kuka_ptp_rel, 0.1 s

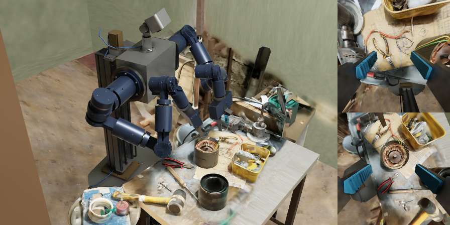R joints 157 -104 48 114 57 -129 -142, 396 -122 222, 24 35 -90, 83 -56 0, 81. L joints -139 -114 157 -86 -31 121 -75, 465 74 139, 18 4 -98, -13 -99 -6, 65. Torso joints 498. Base. Head 5 58. Camera 945 -1456 1295, -38 73 -56, 89 46 0

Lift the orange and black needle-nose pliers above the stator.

R: GRIP(80.2)
L: PTP_REL {A1 0.71, A2 0.00, A3 0.86, A4 -2.43, A5 0.37, A6 2.02, A7 -4.66}
L: GRIP(63.5)
